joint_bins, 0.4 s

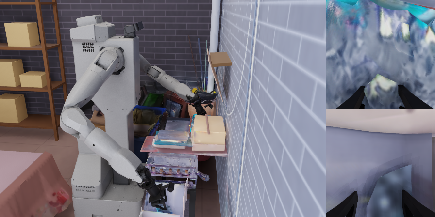R joints 30 -58 -3 79 -57 -27 18, 383 -620 -47, 50 15 -85, 1 -98 -17, 55. L joints 34 53 -61 -92 104 27 -51, 605 312 44, 45 10 -89, 20 -98 0, 35. Camera 509 -1811 905, -10 93 -34, 99 11 0

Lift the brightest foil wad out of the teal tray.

128 128 128 128 128 128 128 159 128 129 128 127 128 128 128 85
